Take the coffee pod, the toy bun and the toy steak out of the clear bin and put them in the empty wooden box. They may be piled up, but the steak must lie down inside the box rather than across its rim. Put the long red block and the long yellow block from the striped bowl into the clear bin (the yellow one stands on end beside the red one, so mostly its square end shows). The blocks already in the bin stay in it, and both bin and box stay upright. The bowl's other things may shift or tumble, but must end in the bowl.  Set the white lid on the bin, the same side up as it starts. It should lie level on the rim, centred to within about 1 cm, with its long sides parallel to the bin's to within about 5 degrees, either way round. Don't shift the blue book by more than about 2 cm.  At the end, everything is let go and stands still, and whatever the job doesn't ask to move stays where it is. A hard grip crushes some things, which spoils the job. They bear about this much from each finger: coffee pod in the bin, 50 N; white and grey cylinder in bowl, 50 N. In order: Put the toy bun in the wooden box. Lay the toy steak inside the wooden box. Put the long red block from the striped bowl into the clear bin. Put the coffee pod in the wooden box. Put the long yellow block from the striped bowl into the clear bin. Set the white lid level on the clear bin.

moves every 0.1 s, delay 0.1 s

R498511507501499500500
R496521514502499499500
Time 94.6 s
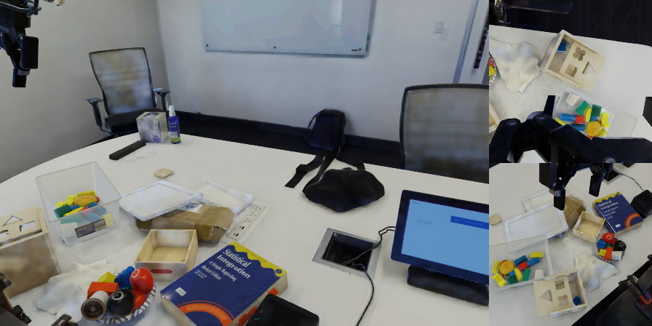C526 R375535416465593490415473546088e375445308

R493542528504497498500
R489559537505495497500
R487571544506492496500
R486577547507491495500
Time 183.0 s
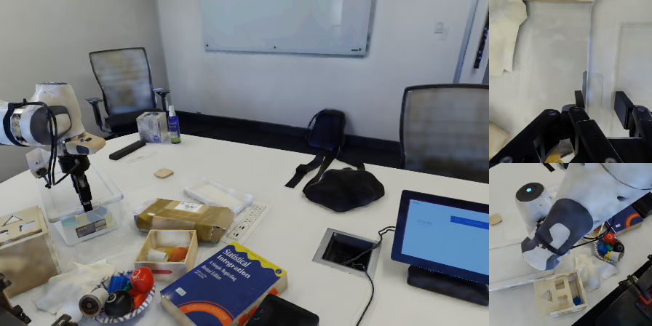C526 R380630447499600498442501582038e372479369

R500450500
R501443499
R502446498
R502452497
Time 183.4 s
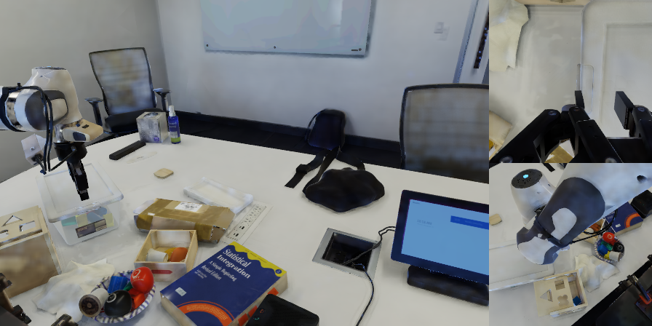C526 R379619448497600499443499582038e372473365

R502464497
R503474497498499497500
R504483497498499497500
R505489498498498497500
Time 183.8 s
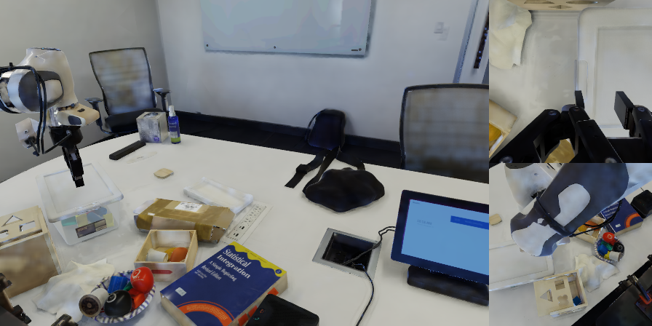C526 R379610448496600499443499582038e373468360

R505492499499498497500
R505492500499498497500
R505492500499498497500
R505491501499498497500
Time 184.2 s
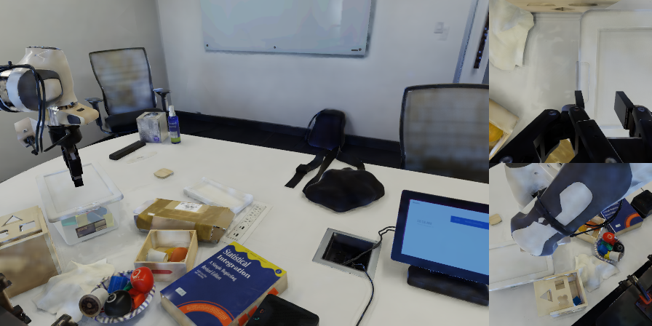C526 R379609447496600498443499582038e372467359

R504492501499499497500
R502493502
R500496502
hold
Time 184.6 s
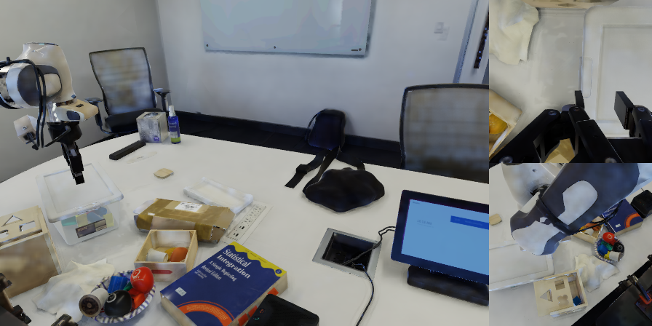C526 R380607447499600498442501581038e372466358

R500501502
R501502502
R501502502
R501502502
R500502502
R500502502
R500503502
R500503501
R500503501
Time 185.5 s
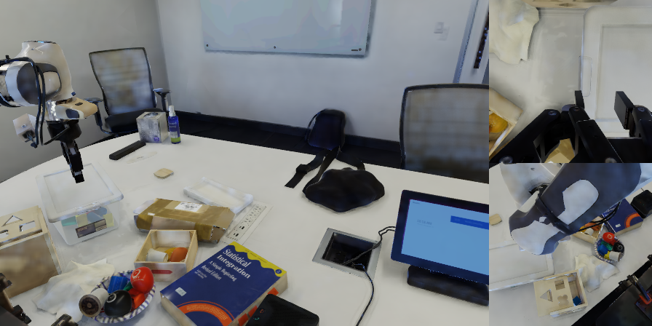C526 R380607447499600497442502581038e372466358

R500502501
hold
hold
hold
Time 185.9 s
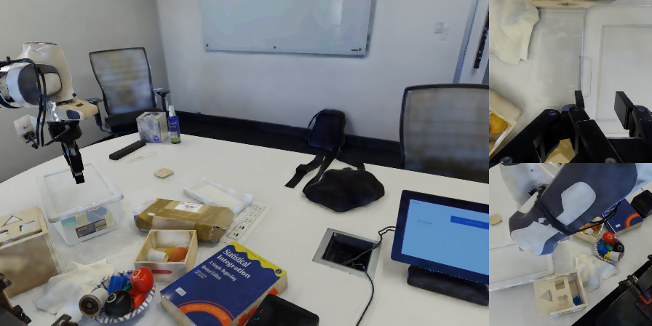C526 R380607447499600497442502581038e372467358

hold
hold
hold
hold
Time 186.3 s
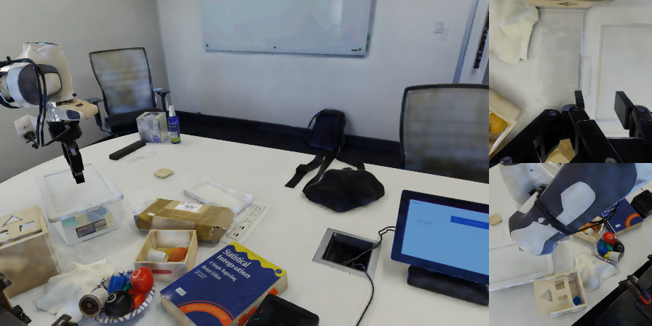C526 R380607447499600497442502581038e372467359

hold
hold
hold
hold
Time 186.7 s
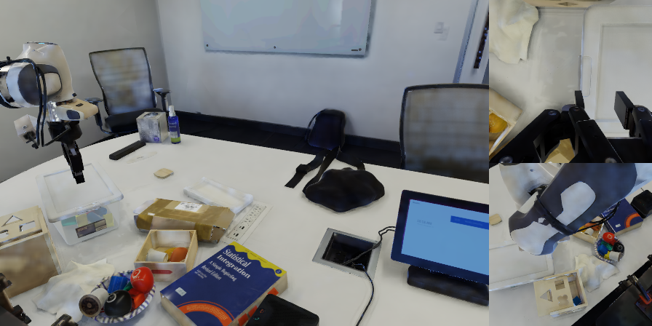C526 R380607447499600497442502581038e372467359

hold
hold
hold
hold
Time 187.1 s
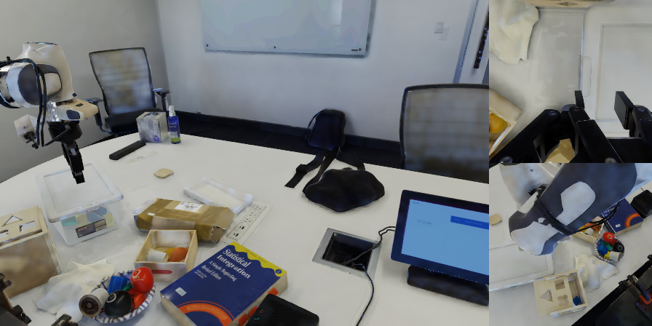C526 R380607447499600497442502581038e372467359

done
